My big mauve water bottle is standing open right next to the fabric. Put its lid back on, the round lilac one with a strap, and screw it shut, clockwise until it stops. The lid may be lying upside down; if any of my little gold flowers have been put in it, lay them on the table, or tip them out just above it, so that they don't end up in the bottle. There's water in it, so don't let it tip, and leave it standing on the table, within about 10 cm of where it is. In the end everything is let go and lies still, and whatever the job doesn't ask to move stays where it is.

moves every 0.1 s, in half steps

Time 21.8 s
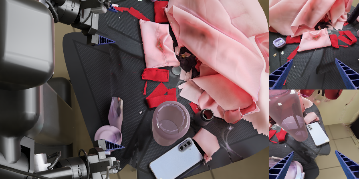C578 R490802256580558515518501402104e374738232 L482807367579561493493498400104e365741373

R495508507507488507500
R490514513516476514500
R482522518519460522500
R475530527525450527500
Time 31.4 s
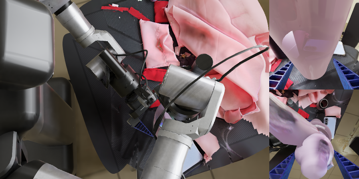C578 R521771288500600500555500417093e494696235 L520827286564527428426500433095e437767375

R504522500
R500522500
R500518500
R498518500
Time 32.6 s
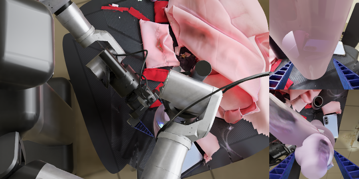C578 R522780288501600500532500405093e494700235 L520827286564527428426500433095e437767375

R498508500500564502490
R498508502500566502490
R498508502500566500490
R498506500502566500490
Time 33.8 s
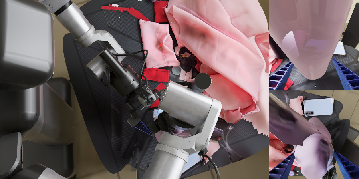C578 R522780287501600499412500453093e492702229 L521827287564527429426500433095e437767375

R496510504502532502490e497516494
R500500500500500500490
R500500500500500500490
hold
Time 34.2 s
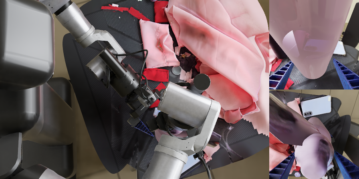C578 R522780287501600499409500460093e491703229 L521827287564527429426500433095e437767375

hold
hold
R498502500500504502490
R498502500502508502490
R500502500502512502490
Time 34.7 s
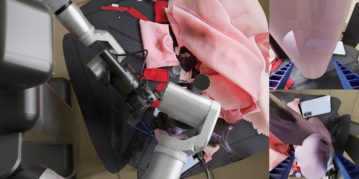C578 R522780287501600499408500462093e491703228 L521827287564528429426500433095e437767375

R498502502502514502490
R498500502502508502490
hold
R498502504
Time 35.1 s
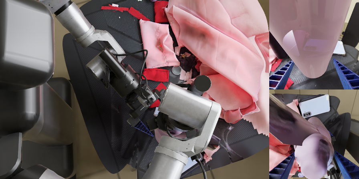C578 R522780287500600500406500466093e491703228 L520827287564528428426500433095e437767375

R498502504
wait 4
R498502502500502500514 L500498500500500500514
R498502502500502500512 L500498500500500500510
R498500502500500500508 L500498500500500500508
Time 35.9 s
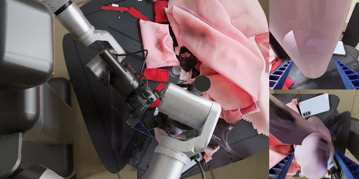C578 R522781288500600500405500467102e491703228 L521827287564528429426500433102e437767375

hold
hold
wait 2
R500482500 L486496514
R500464500 L474490529
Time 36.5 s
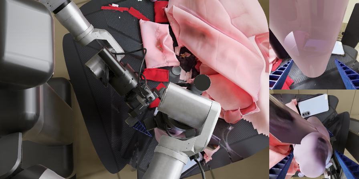C578 R521779287499600500406499467103e491702228 L519826288564527428426500433103e434767378

R504438500 L453482553
R504422500 L440472565
R506428503 L445478560
R504444500 L454478545
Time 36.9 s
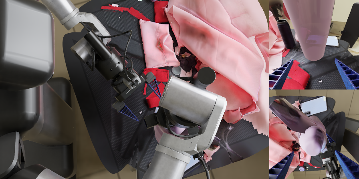C578 R521767288500600500406500466103e491696228 L509823299564528429426500433103e424765389

R504470498 L475486523
R504488500 L493496507
hold
hold
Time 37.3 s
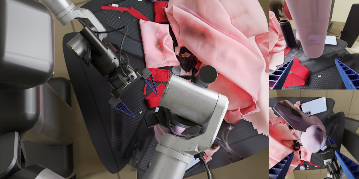C578 R522763288500600500406500466103e491695228 L506821302564528429426500433103e421764392

hold
hold
hold
hold
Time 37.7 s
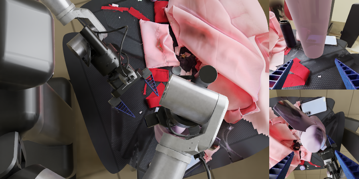C578 R522763288500600500406500467103e491695228 L506821302564528429426500433103e421764392

hold
hold
hold
hold
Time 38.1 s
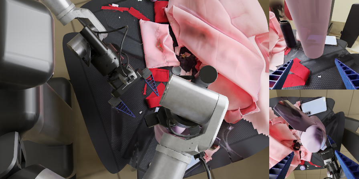C578 R522763288500600500406500467103e491695228 L506821302564528429426500433103e421764392

hold
hold
hold
hold
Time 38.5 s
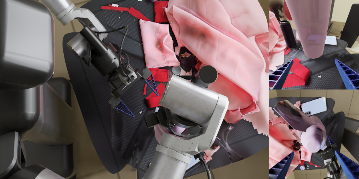C578 R522763288500600500406500467103e491695228 L506821302564528429426500433103e421764392

done
